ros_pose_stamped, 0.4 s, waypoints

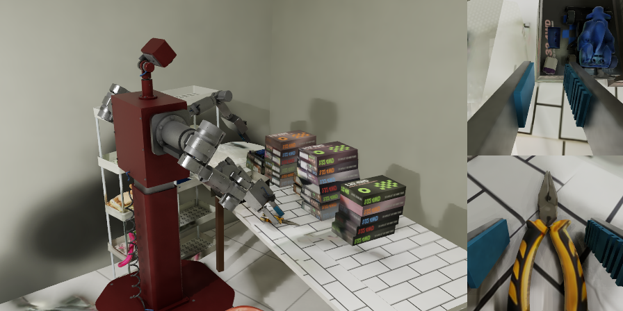R 428 -250 20, 36 -61 -70, -86 -51 0, 67. L 670 285 173, 58 -5 -81, -10 -99 -1, 26. Camera -668 -1443 879, 55 76 -34, 81 -59 0
right_pose: {position: {x: 0.4277, y: -0.2498, z: 0.0202}, orientation: {x: 0.801, y: -0.456, z: 0.336, w: 0.192}}
right_gripper: {position: 0.0668}
left_pose: {position: {x: 0.6699, y: 0.2853, z: 0.1731}, orientation: {x: 0.950, y: -0.049, z: 0.307, w: 0.012}}
left_gripper: {position: 0.0264}

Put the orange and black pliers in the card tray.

right_gripper: {position: 0.0302}
left_pose: {position: {x: 0.6699, y: 0.2854, z: 0.1731}, orientation: {x: 0.950, y: -0.049, z: 0.307, w: 0.013}}
left_gripper: {position: 0.0258}
